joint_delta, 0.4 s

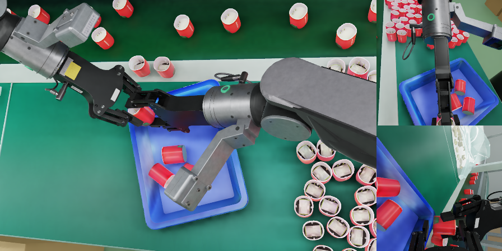R joints 57 49 -96 -102 -25 -22 5, 330 55 86, 8 90 -44, 30 40 87, 51. L joints -75 50 101 -91 -47 12 -62, 332 68 89, -31 -65 -69, -95 20 24, 29. Camera 158 -199 707, 23 27 -93, 9 -96 -26

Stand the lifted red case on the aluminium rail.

R521547503471491471516501 L491506499503499498487487
